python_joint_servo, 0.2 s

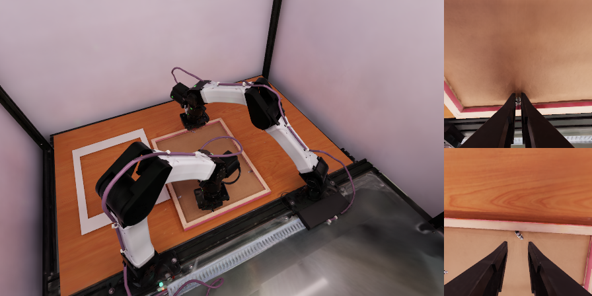R joints 33 140 121 -53 9 31, 476 -36 49, 33 2 -94, 0 -100 -2, 29. L joints -68 100 57 -46 -2 -60, 112 41 24, 3 1 -100, -13 -99 -2, 7. Camera -250 178 782, 59 -29 -76, -44 -90 0
right.servo_j([0.571, 2.444, 2.113, -0.933, 0.161, 0.537])
right.gripper.move(0.029)
left.servo_j([-1.181, 1.750, 0.988, -0.810, -0.030, -1.052])
left.gripper.move(0.007)

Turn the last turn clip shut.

right.servo_j([0.571, 2.491, 2.111, -0.900, 0.184, 0.560])
right.gripper.move(0.030)
left.servo_j([-1.184, 1.753, 0.987, -0.818, -0.014, -1.063])
left.gripper.move(0.000)
